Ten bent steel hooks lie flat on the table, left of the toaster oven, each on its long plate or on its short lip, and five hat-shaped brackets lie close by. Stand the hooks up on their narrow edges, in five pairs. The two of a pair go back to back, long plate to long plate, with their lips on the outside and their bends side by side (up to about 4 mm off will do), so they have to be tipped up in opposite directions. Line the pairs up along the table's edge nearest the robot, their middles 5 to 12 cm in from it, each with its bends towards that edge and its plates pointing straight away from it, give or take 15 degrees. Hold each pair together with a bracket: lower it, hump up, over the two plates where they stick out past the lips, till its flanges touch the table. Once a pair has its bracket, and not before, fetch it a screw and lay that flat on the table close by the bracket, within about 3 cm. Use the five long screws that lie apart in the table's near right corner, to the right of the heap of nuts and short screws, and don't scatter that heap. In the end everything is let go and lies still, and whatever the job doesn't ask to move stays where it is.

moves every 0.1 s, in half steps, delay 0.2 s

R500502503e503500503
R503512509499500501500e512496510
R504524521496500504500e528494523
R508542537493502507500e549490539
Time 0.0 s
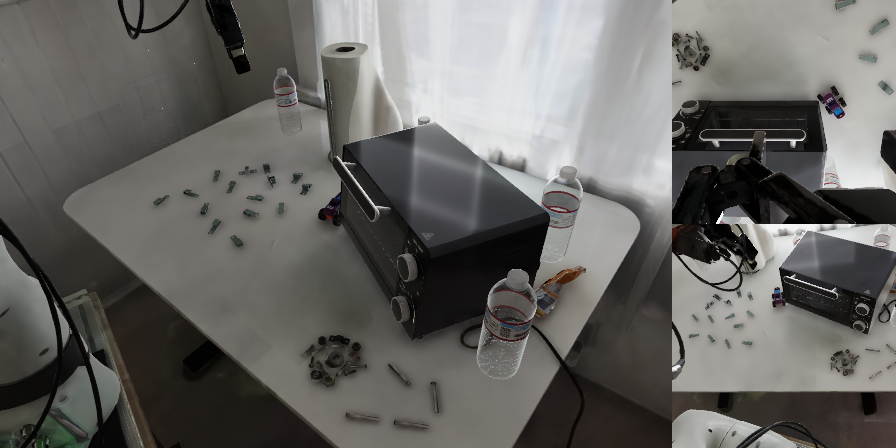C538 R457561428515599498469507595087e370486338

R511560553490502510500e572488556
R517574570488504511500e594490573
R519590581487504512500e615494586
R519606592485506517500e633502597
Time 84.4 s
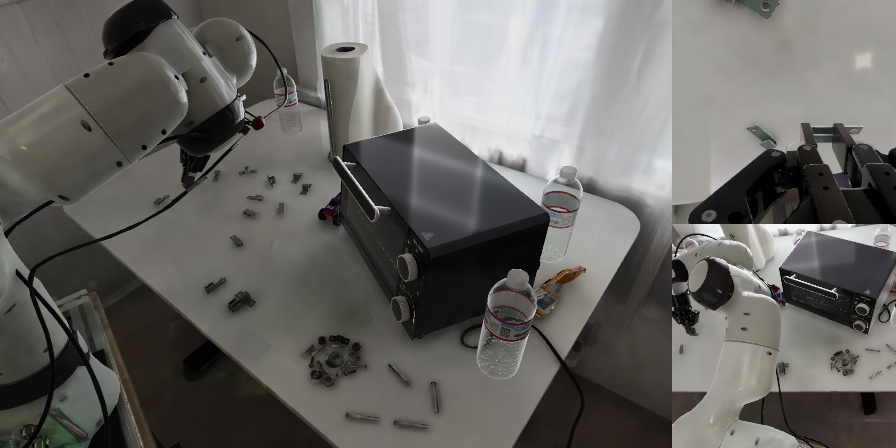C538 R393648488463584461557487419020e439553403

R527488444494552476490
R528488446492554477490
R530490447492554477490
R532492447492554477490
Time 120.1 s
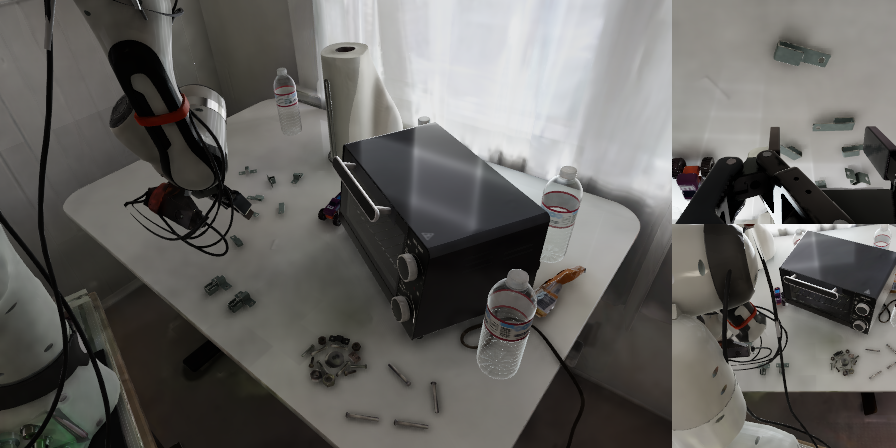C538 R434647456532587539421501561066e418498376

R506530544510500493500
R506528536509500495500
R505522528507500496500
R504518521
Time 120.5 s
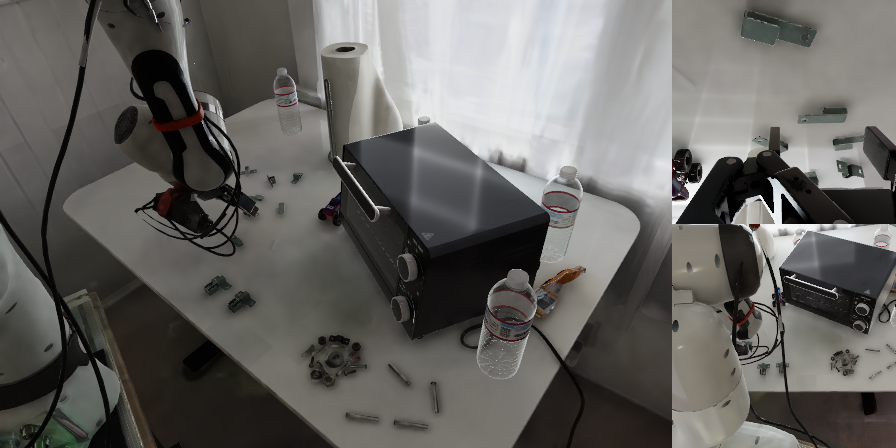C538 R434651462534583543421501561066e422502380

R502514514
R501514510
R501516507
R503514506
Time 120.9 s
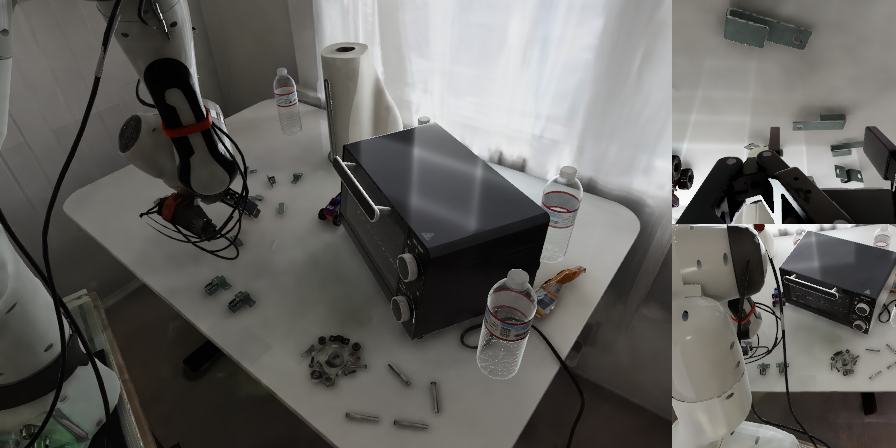C538 R435654464535582545421501561066e424505382

R503516506
R503516506
R503510506
R503506506
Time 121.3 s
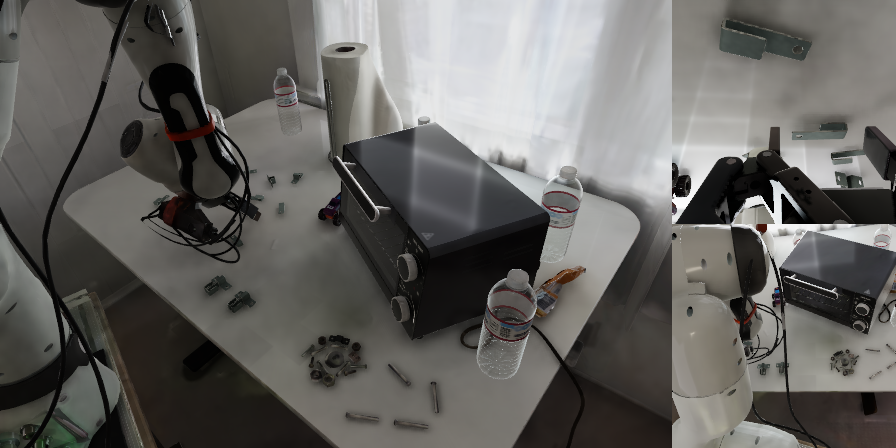C538 R434657465535582545421501561066e426507383

R503500506
R504498504
R504498504
R504498504
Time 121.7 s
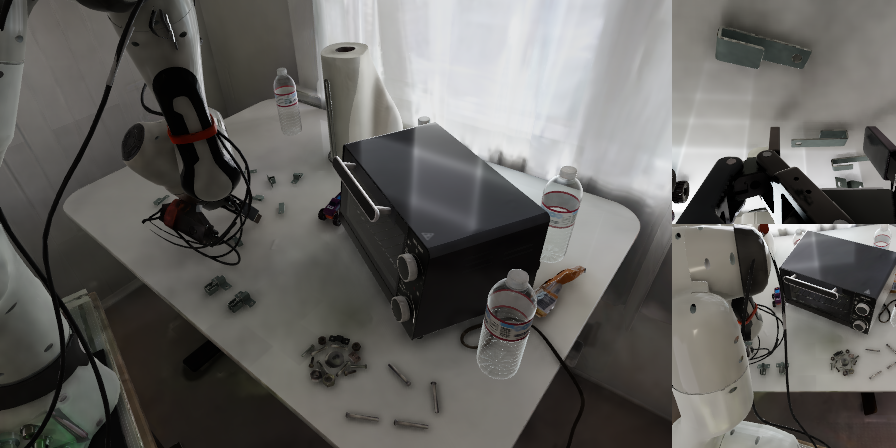C538 R434658465535582545421501561066e426508384

R503498503
hold
hold
hold
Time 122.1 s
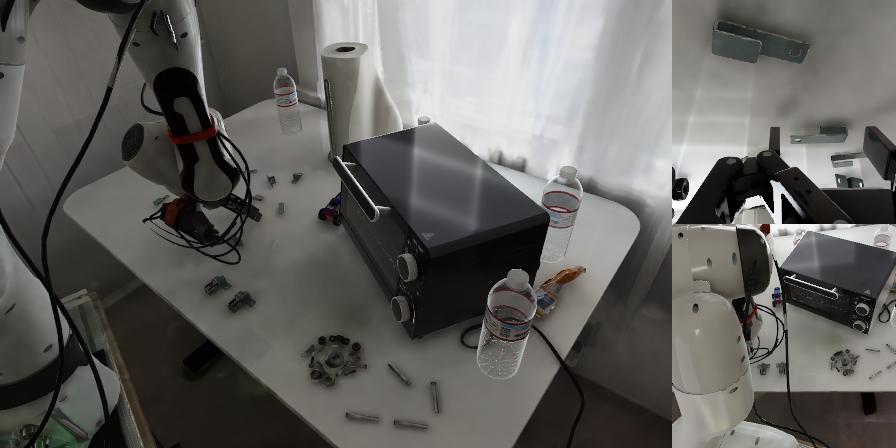C538 R435658465536582546421500561066e427508384

hold
hold
hold
R500500497499498499460
R500500497499498499460
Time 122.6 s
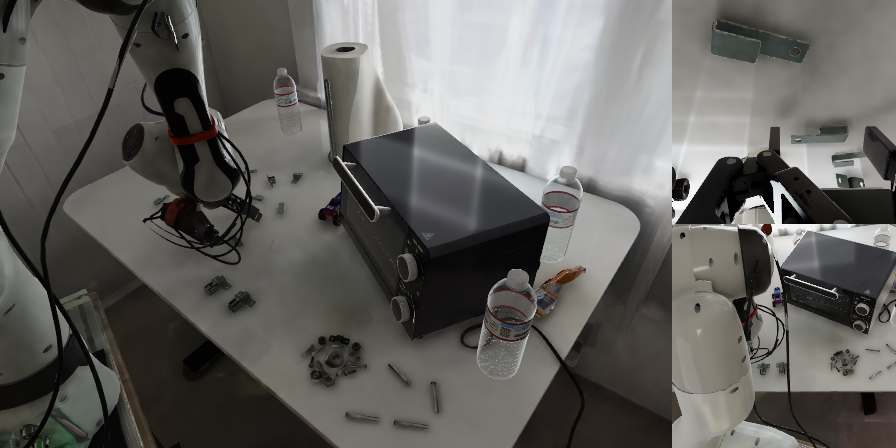C538 R435658465536582546421500562066e427508383

R500500497499498499460
R500500497499500499460
R500500497499500499460
R500500497499500499460
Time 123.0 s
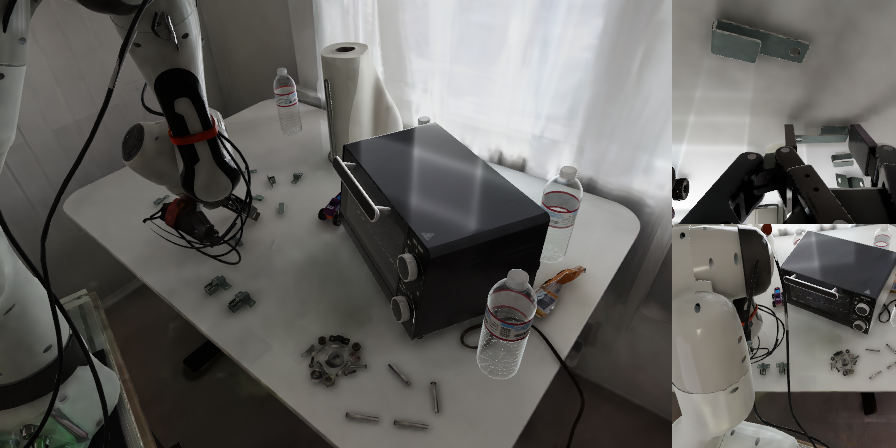C538 R435658466536581546421500561045e427508383

R500500497499500499460
R500500497500500500460
hold
hold
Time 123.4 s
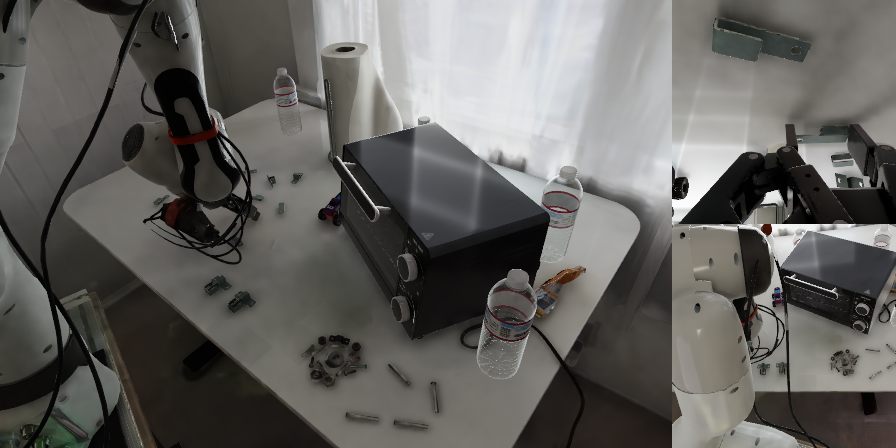C538 R435658466536581546421501561045e427508383

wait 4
R500494497
R500490497
R499472496496500498490
R497456491494498497490
R492442483483490491490
R486432477475484488490
R480438470466478482490
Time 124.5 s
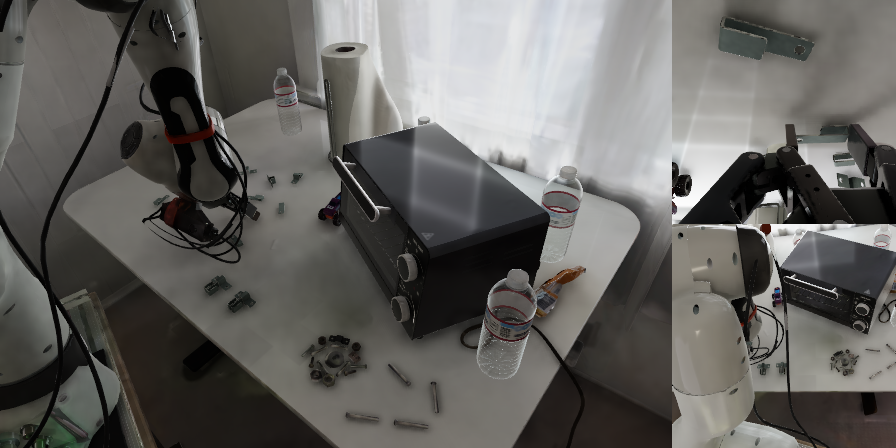C538 R435656464537582543420504560044e425506382

R475446465461474479490
R471458464458472479490
R474466464458470479490
R480470464458470479490
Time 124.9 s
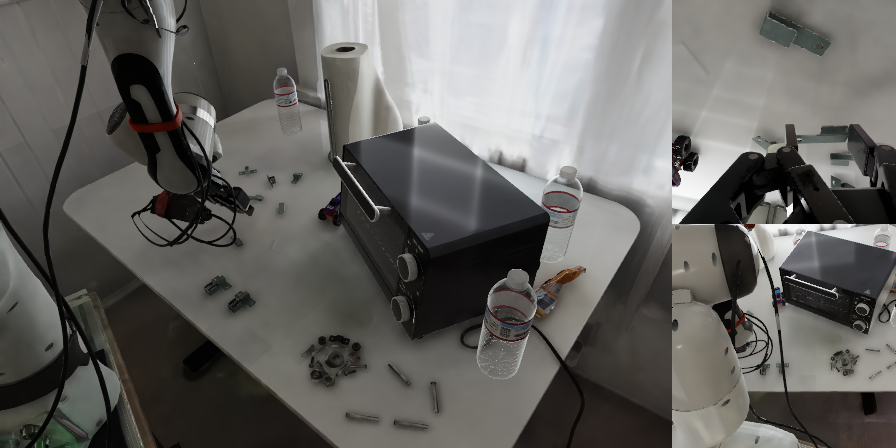C538 R432651459540586531415522549044e419501380

R484472463457470481490
R484474463455470482490
R481474466455470482490
R478474468455470485490
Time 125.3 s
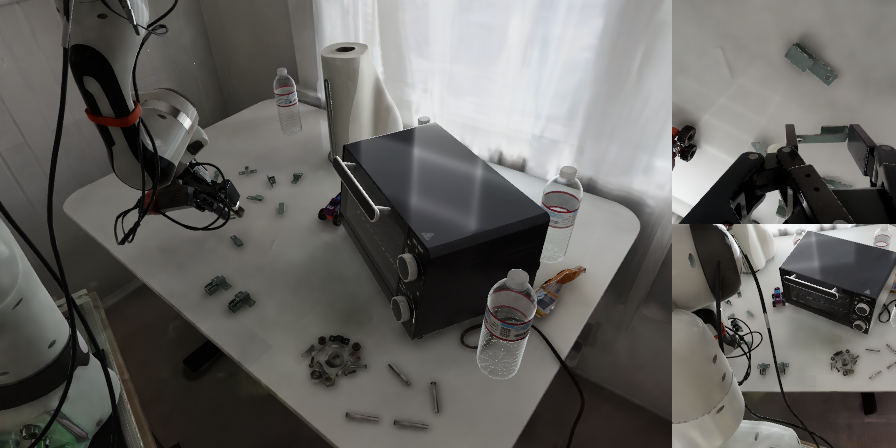C538 R429650453543588518413537532044e414498379

R477474470455468485490
R477476473455468488490
R477478473455470490490
R477480473454470492490
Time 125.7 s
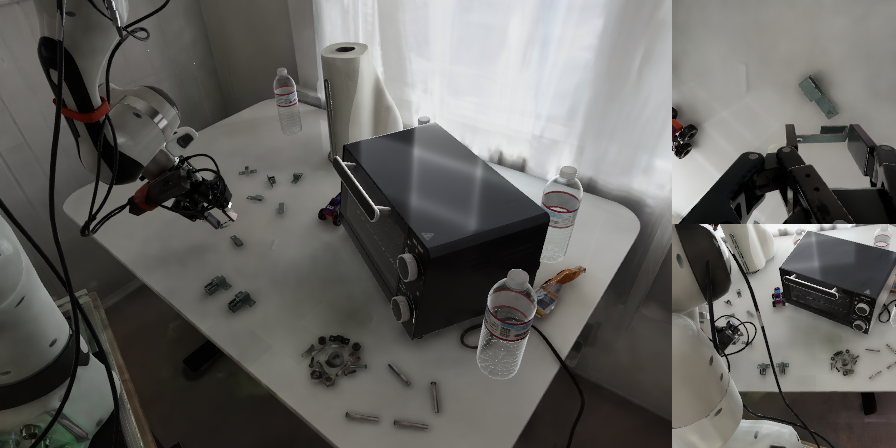C538 R426649446548587503413548508044e410497379

R477482475453472495490
R474486478453472495490
R472490482453472497490
R471496487453474500490
